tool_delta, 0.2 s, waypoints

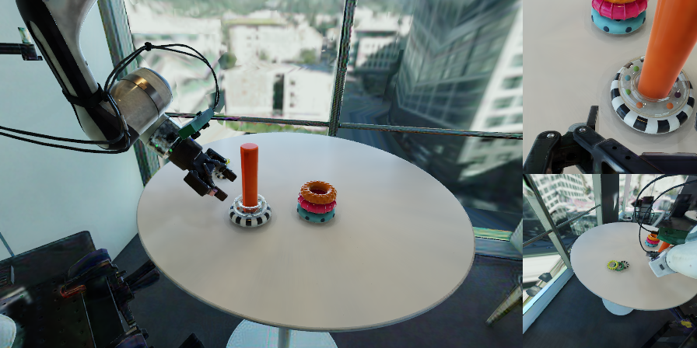R -73 351 562, 77 63 -12, -16 1 -99, 88. Camera 417, 0 48 88, 100 -1 0

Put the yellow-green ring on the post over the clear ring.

R459449444497503493500
